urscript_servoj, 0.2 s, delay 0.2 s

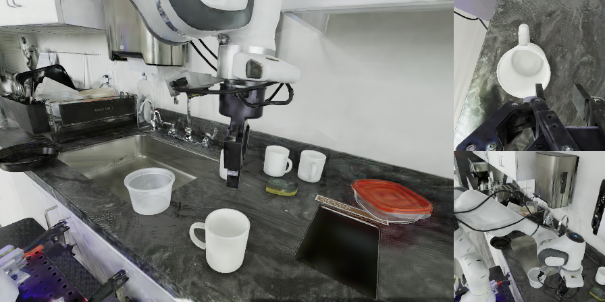R joints 7 -16 -45 -138 -17 124 39, 347 -294 303, -6 -3 -100, 92 39 -7, 34. Camera 24 -474 499, 79 49 -37, 55 -83 7
servoj([0.1296, -0.2759, -0.7893, -2.4157, -0.2928, 2.1654, 0.6849])
rq_move(153)

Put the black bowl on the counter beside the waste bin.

servoj([0.2005, -0.2368, -0.6755, -2.4116, -0.1589, 2.1695, 0.9448])
rq_move(154)
